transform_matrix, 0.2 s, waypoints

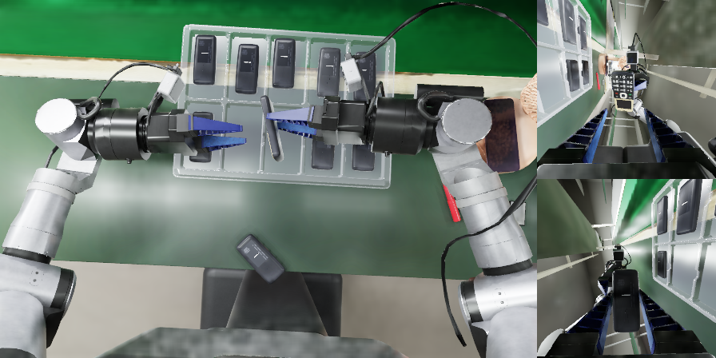R 354 0 188, 12 97 -21, -10 -20 -98, 47. L 326 60 193, 10 -100 3, 13 4 99, 69. Camera 218 5 854, 5 0 -100, 5 -100 0
right matrix: 0.988 -0.096 0.123 0.354 -0.140 -0.199 0.970 0.000 -0.069 -0.975 -0.210 0.188; gripper: 0.047
left matrix: 0.987 0.130 0.095 0.326 0.091 0.041 -0.995 0.060 -0.133 0.991 0.029 0.193; gripper: 0.069

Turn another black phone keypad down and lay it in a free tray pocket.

right matrix: 0.988 -0.059 0.143 0.349 -0.154 -0.288 0.945 0.004 -0.014 -0.956 -0.294 0.185; gripper: 0.030
left matrix: 0.987 0.131 0.098 0.311 0.094 0.042 -0.995 0.093 -0.134 0.991 0.029 0.200; gripper: 0.070
